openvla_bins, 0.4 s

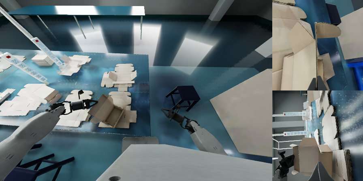R 218 157 627, -77 -41 48, 14 62 77, 0. L -307 92 589, 75 -10 65, 63 -17 -76, 2. Base. Camera 762, 0 -54 -84

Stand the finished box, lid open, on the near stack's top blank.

128 128 128 128 128 128 0 129 129 133 131 131 125 0 128 128 128
